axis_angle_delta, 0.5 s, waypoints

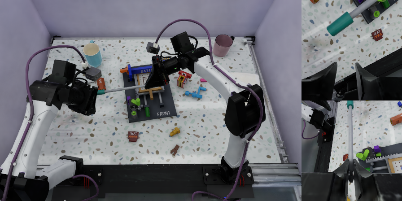R 301 24 220, -22 92 -31, 90 7 -43, 10. L 208 236 206, 39 -29 -87, -46 -88 9, 37. Camera -168 10 949, 48 0 -88, -1 -100 0

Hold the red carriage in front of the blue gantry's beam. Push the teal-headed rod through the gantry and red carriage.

right position: 0.0 0.0 0.0; gripper: 0.0
left position: -0.5 0.5 0.3; rotation: -0.53 0.66 0.54 27.9; gripper: 3.8
